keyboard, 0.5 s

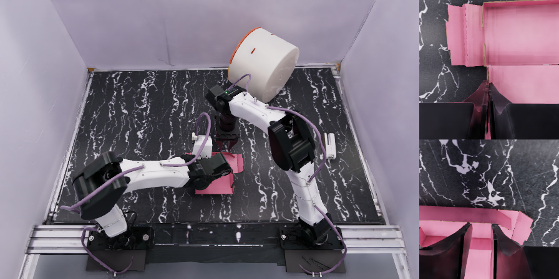R 50 920 520, -5 100 4, 100 5 2, 24. L -50 910 406, -7 75 66, 99 10 -1, 2. Camera 966, -1 86 51, 100 1 0

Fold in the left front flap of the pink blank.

R> a1 f1 w14 k1 L> x2
